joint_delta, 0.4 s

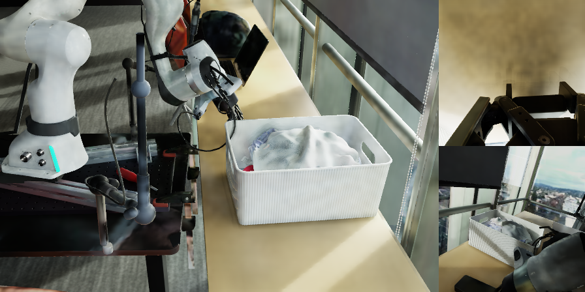R joints 70 49 -39 -130 -32 197 79, 508 305 22, 49 4 -87, -3 100 4, 63. Camera 473 -1150 742, -3 88 -47, 100 3 0

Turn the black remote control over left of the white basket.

R505505500492502480510461
